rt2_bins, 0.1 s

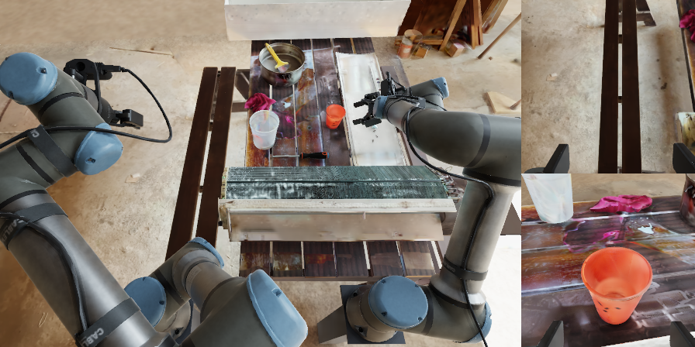R 713 -351 84, 17 80 -57, 98 -20 1, 88. L 378 364 416, 48 -1 -88, -1 -100 0, 87. Camera -122 24 997, 52 0 -85, -1 -100 0

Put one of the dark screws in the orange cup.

0 125 116 134 101 133 132 0 128 128 128 128 128 128 0
